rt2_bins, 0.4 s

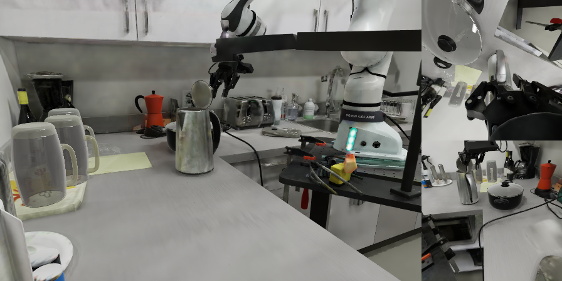R 494 93 262, 7 43 -90, -98 20 2, 51. Camera -43 1047 373, 50 -83 -26, -86 -51 0

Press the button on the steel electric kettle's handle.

0 127 121 134 128 129 127 51
